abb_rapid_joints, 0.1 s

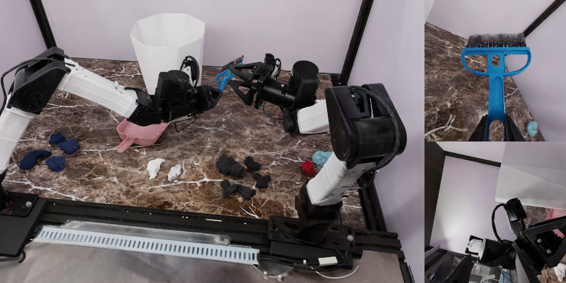R joints 19 74 25 58 -53 86, 281 -183 267, 37 92 10, 21 2 -98, 49. L joints -63 130 88 27 -24 -48, 344 -134 157, 76 -61 -23, -34 -67 66, 18. Camera -486 -221 767, 72 9 -69, 12 -99 0
T_ROB_R: MoveAbsJ [19.0,73.9,25.1,57.7,-52.6,86.2], vmax, fine, tool0;
T_ROB_R: g_MoveTo 49.3;
T_ROB_L: MoveAbsJ [-63.5,129.7,87.8,27.1,-24.2,-47.6], vmax, fine, tool0;
T_ROB_L: g_MoveTo 17.9;

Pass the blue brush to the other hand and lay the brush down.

T_ROB_R: MoveAbsJ [14.5,71.1,21.8,54.4,-55.0,86.6], vmax, fine, tool0;
T_ROB_R: g_MoveTo 50.1;
T_ROB_L: MoveAbsJ [-61.6,136.0,99.3,11.3,-21.8,-36.6], vmax, fine, tool0;
T_ROB_L: g_MoveTo 0.0;
